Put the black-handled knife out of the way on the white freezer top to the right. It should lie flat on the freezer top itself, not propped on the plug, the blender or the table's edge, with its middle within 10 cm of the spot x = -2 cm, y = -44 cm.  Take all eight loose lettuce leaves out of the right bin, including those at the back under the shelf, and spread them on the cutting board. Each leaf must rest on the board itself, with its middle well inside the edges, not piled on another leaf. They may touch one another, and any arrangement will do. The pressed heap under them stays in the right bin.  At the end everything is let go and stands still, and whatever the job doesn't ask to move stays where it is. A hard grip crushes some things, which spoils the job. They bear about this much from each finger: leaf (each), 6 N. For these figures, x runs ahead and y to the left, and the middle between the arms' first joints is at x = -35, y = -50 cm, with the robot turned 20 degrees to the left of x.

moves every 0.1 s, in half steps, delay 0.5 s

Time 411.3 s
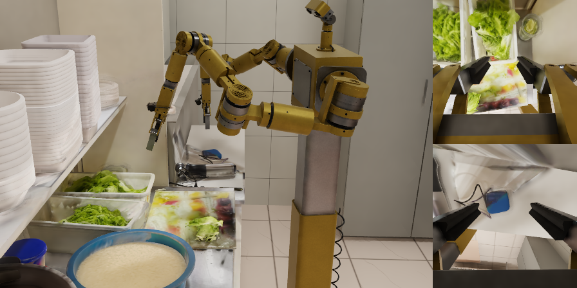C520 R489689827502600499490501600091e511637872 L444646650469594512511491599054e516590599

L486526503
L486526503
L489524505
L489524505
L488524503
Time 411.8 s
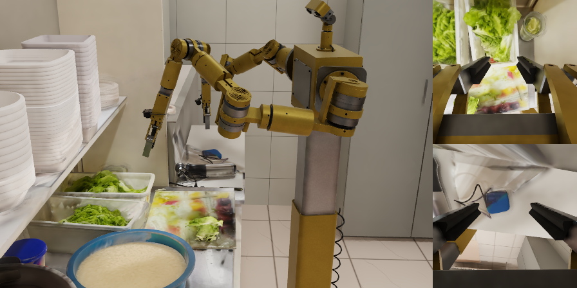C520 R489689827502600499490501600091e511637872 L440652651469594512511491599054e516592601

L488524503
L486526503
L487526505
L489526505
L488524503
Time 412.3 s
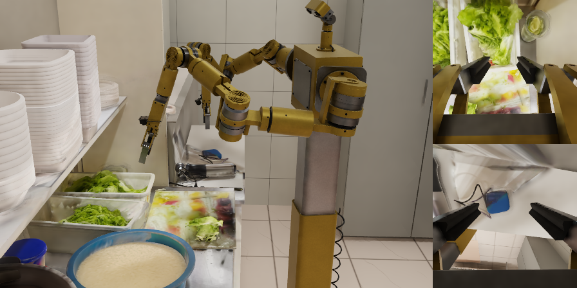C520 R489689827502600499490501600091e511637872 L437658652469594512511491599055e515595603

L488524503
L489526505
L489524505
L489524505
L491526504
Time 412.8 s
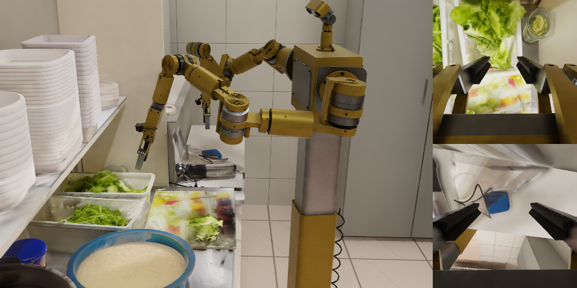C520 R489689827502600499490501600091e511637872 L433664653469594512511491599055e515598606

L493528504
L491528504
L491528504
L493526504
L493524504
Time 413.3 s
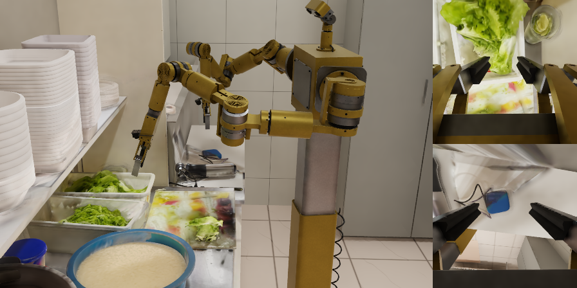C520 R489689827502600499490501600091e511637872 L430670654469594512511491599055e515600609

L495526505
L498528507
L499530504
L499530504
L499528504
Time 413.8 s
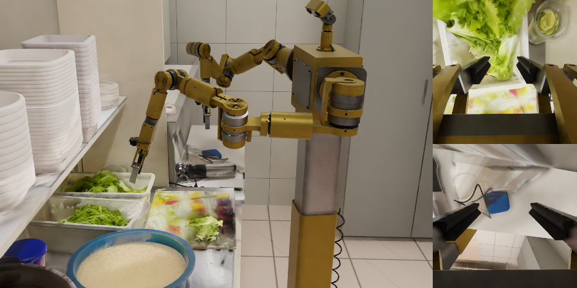C520 R489689827502600499490501600091e511637872 L427678655469594512511492599055e515603613

L499522504
L500522502
L500526500
L502522500
L501510494
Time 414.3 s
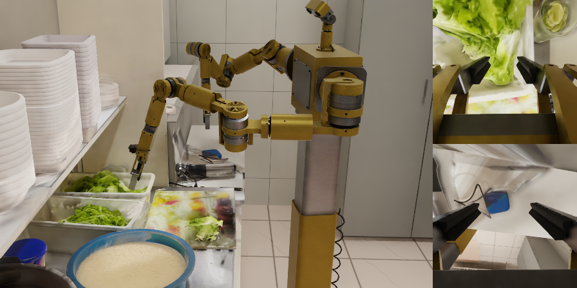C520 R489689827502600499490501600091e511637872 L426685656469594512511491599055e515607615

L499502488
L500500484
L500500482
L497506488500500502517
L497512497500500500517
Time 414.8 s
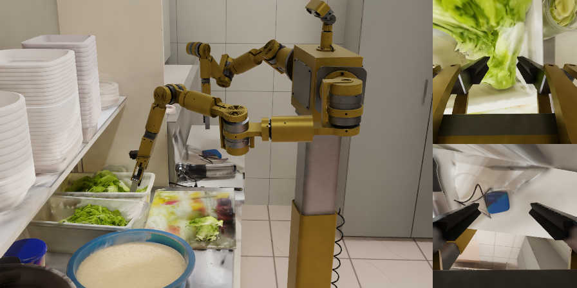C520 R489689827502600499490501600091e511637872 L426690656469594511511492599055e515609615

L500516498500500500511
L500512500
L502514500
L500514500
L500508500500500498478
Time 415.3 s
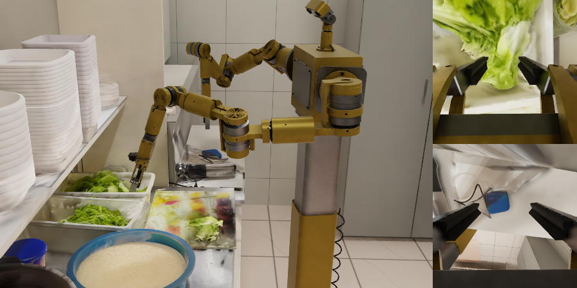C520 R489689827502600499490501600091e511637872 L426691653468594511512492599065e515610611

L500502500500500498478
L500498502500500500486
hold
L500478500
L500456500
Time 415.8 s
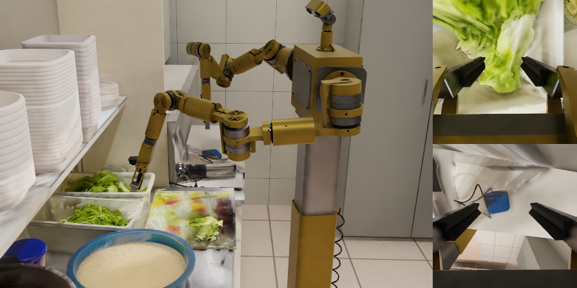C520 R489689827502600499490501600091e511637872 L426695652469594511511492599063e516612611

L496428501
L496412501
L504400501
L511394501
L505434503
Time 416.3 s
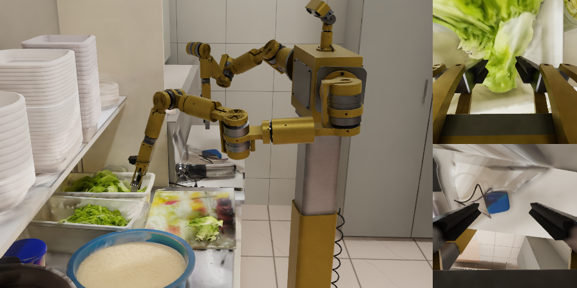C520 R489689827502600499490501600091e511637872 L426692653469594511512492599048e515610612

L496478501
hold
hold
hold
hold
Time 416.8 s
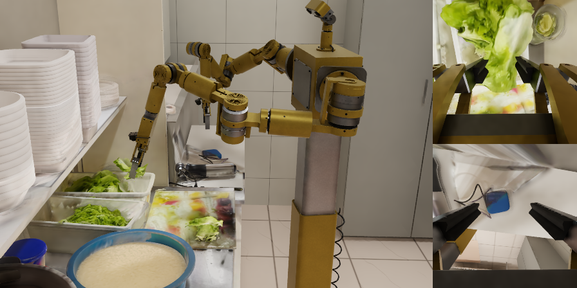C520 R489689827502600499490501600091e511637872 L428668653469594511512492599048e515599612

L512500499
L524500498498498499500
L528502495
L528500497
L519502495
L517502496500498498500
L524502496
L526500498498500499500
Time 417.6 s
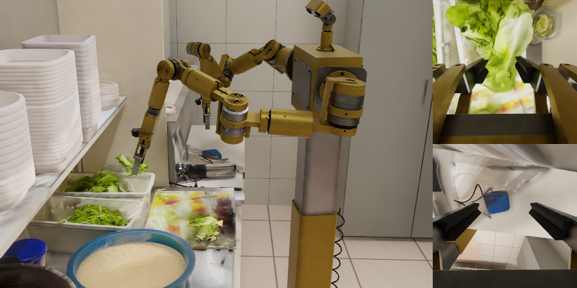C520 R489689827502600499490501600091e511637872 L432668653469595510511493599048e515599609

L528500495497500497500
L528500497
L526502498498498499500
L528502497
L518500500
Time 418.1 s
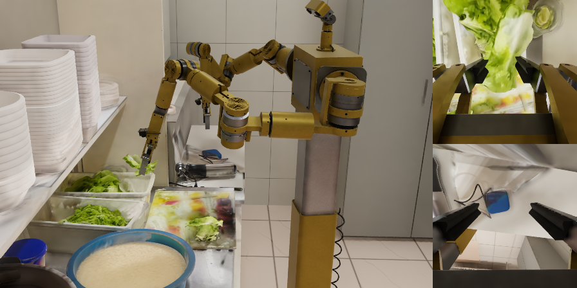C520 R489689827502600499490501600091e511637872 L437668653470595509510493599048e515600604

L516502498500498498500
L524504496
L527506500
L526506498498500499500
L528506495
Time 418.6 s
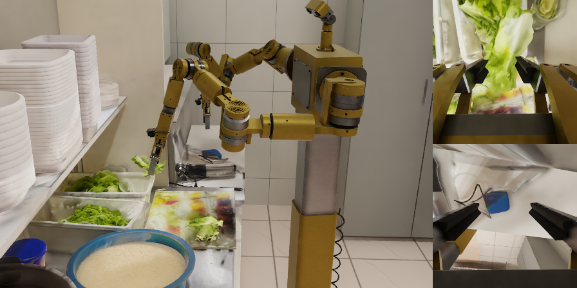C520 R489689827502600499490501600091e511637872 L445668652472596507509495599048e515602600

L526504498500498498500
L526504498
L518504500
L518506498
L524508496498498499500
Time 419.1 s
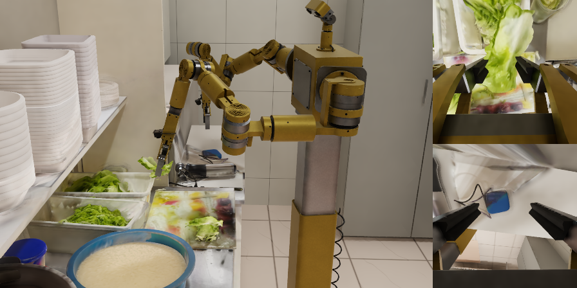C520 R489689827502600499490501600091e511637872 L452669651473596506507496600048e516604597

L526510498
L525510500
L526510498
L526510498
L526510498500500498500
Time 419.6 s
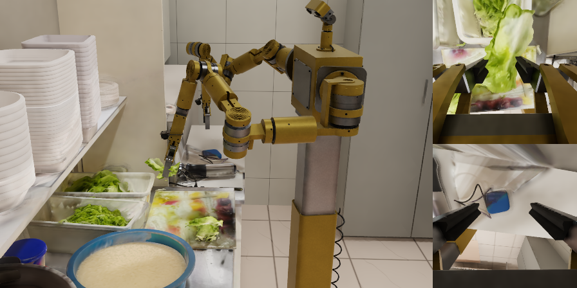C520 R489689827502600499490501600091e511637872 L458671651474596505505497600048e516606595

L518506498
L516508498
L522510499
L526512498500500498500
L526512498
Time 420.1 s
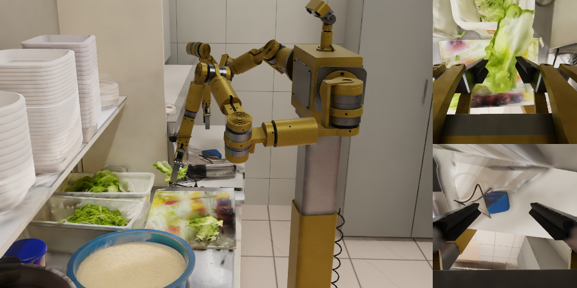C520 R489689827502600499490501600091e511637872 L465673651475597504505497600048e517608592

L526512498
L526512498498498500500
L526512498e502518501
L516508500
L518508500
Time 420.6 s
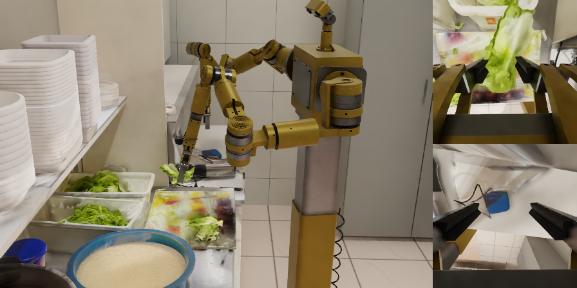C520 R489689827502600499490501600091e511637872 L471676650476597504505497600048e518611591

L524510498500500498500
L526512498
L524512498
L526512498500498498500
L526512498
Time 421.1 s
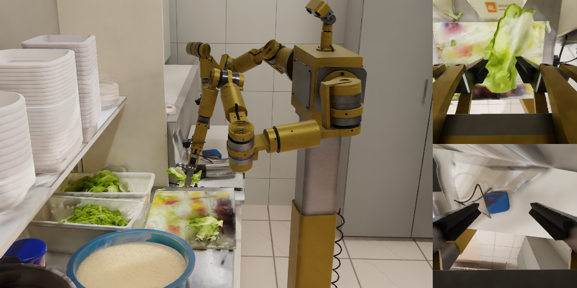C520 R489689827502600499490501600091e511637872 L477678650476597503504498600048e518614589

L527510500
L516508498
L514512499
L518518498
L520522497498500499500
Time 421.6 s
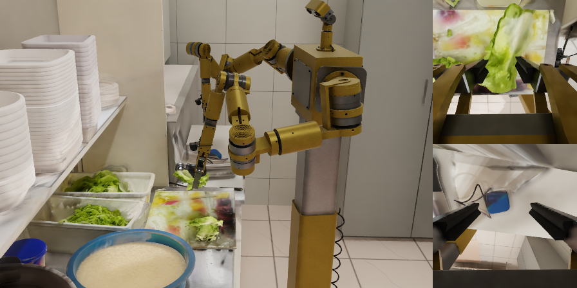C520 R489689827502600499490501600091e511637872 L483681649477597502503498600048e519617588

L520522497e506526507
L520520499e507528504
L523522503
L516516500
L508520500
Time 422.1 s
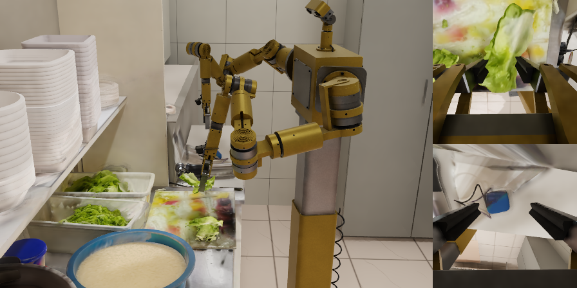C520 R489689827502600499490501600091e511637872 L488684649477597502502499600048e520620587

L504526499
L506530499
L506530499e511530503
L506530499e511532503
L506522501
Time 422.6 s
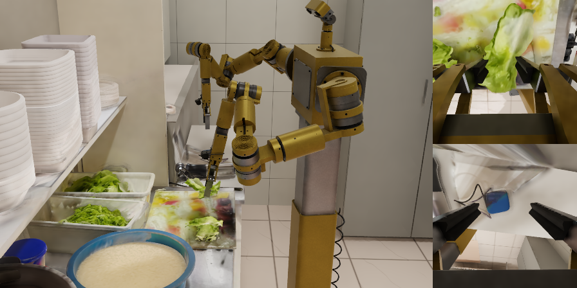C520 R489689827502600499490501600091e511637872 L492689649478597501503499600048e522625588

L504518499
L500520500
L502512500500498498523
L502504500500498498523
L500500500500500500515e504514507
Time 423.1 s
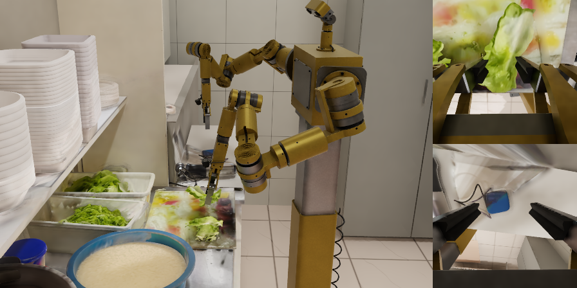C520 R489689827502600499490501600091e511637872 L493696648478597501502499600048e524631587

Le506516507
L503484503
L500466500
L496440501
L499426502
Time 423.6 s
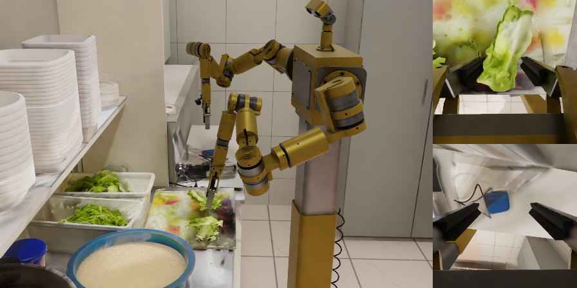C520 R489689827502600499490501600091e511637872 L493698648478598501502500600071e524632587

L461430501502500508500
L422438501501500514500
L414442494499496515500e487474515
L414444494499496515500e489474515
L419446499501498514500
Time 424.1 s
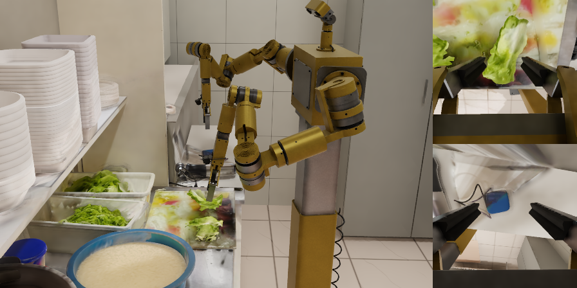C520 R489689827502600499490501600091e511637872 L494688648479598500502500600071e522628589

L417444496501496514500
L416444494499496515500
L418444493499498515500
L418444493499498513500
L416444494499496513500
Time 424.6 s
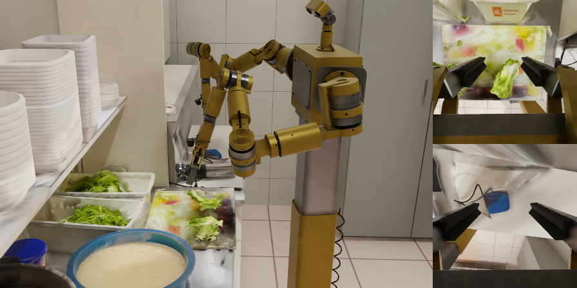C520 R489689827502600499490501600091e511637872 L472673647467594501500499600071e519619592

L417444496501496514500
L419446495501496514500
L456470496500498508500
L491492498
hold
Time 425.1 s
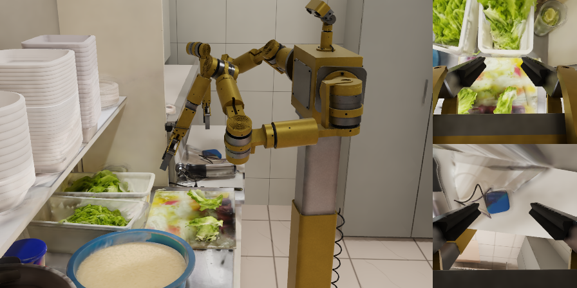C520 R489689827502600499490501600091e511637872 L449659646455589499498500600071e517610594

hold
hold
hold
hold
hold
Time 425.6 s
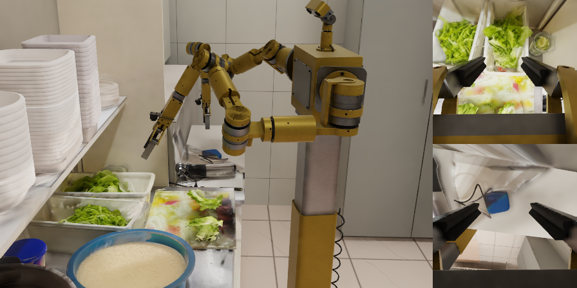C520 R489689827502600499490501600091e511637872 L439651645449586499497499600071e516605596

hold
L491508498500500500494
L481514498500500500494
L479516497500500498495
L479516497
L479516497
L479518497
L479518497
L479518497
L479516497
L479516497
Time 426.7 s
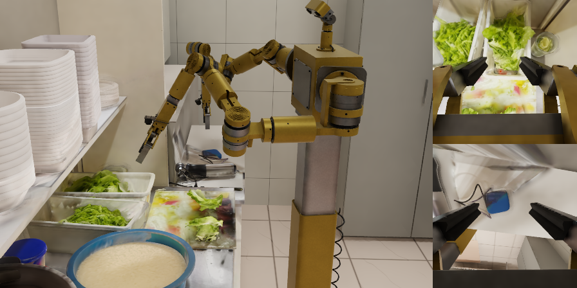C520 R489689827502600499490501600091e511637872 L433655645449586499497499600065e516606598

L481514498
L483516498
L481516497
L479518497
L479516497
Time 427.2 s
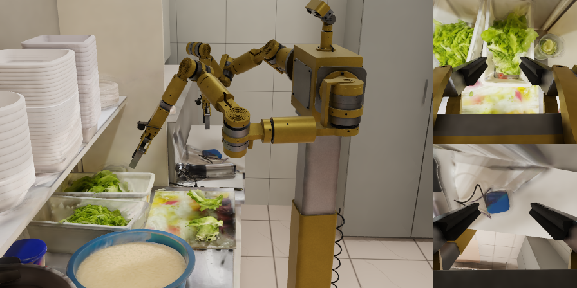C520 R489689827502600499490501600091e511637872 L428659644449586499497499600065e516606599

L479516497
L479518497
L481516498
L483514498
L481516497
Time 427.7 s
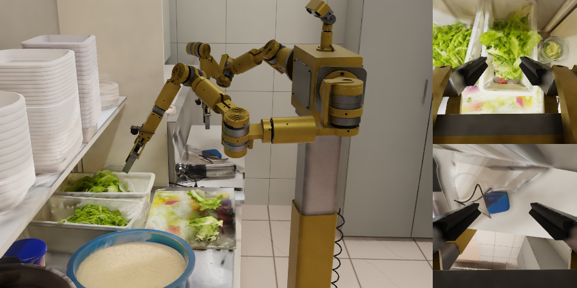C520 R489689827502600499490501600091e511637872 L422663643449586499497499600065e515607601

L479518497
L479518497
L479518499
L479518499
L483514498
